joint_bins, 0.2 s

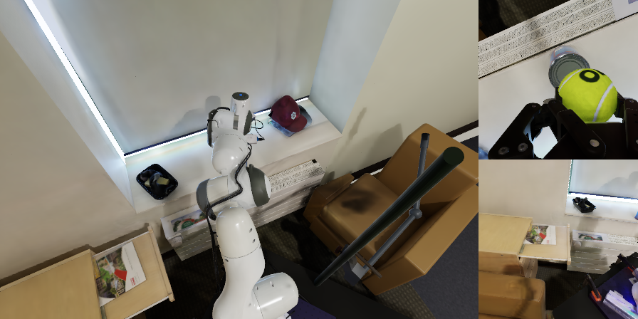R joints -42 42 -24 -79 20 118 -10, 380 -629 233, 3 -1 -100, 87 49 2, 60. Camera -12 126 1253, 28 -54 -80, -89 -45 0

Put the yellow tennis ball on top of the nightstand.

128 128 128 127 128 129 128 57
